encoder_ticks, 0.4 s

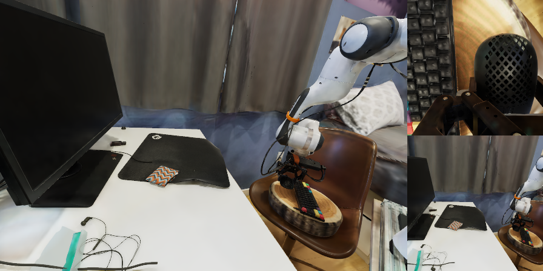R joints -30 50 -5 -119 35 167 -5, 403 -322 -116, 2 5 -100, 89 46 4, 68. Camera 214 593 398, 62 -70 -36, -71 -69 12
1705,2621,1997,693,2451,3953,1995,68

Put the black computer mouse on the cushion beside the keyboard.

1697,2664,2008,720,2465,3972,1996,28
